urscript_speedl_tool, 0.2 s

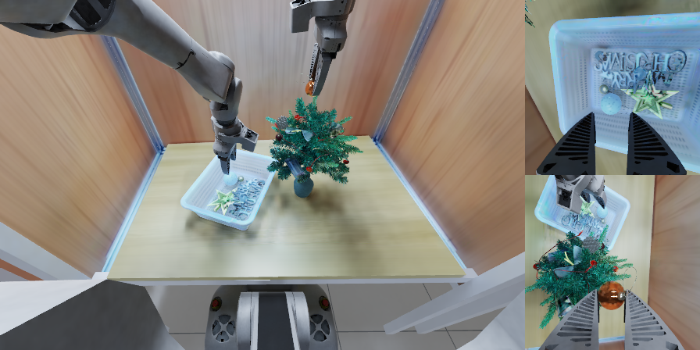R 151 255 627, -2 98 19, -9 -19 98, 43. L -127 536 593, -10 96 26, -28 23 -93, 59. Base. Head 0 45. Camera 679, -1 71 71, 100 1 0

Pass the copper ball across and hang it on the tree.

speedl(in_tool([0.007, 0.002, -0.005, -0.01, 0.01, -0.01]), a=5) # right
rq_move(184) # right
speedl(in_tool([-0.002, 0.002, 0.048, 0.06, -0.09, 0.16]), a=5) # left
rq_move(126) # left
set_base([0.000, 0.000, 0.00])
set_head([0.00, 0.00])
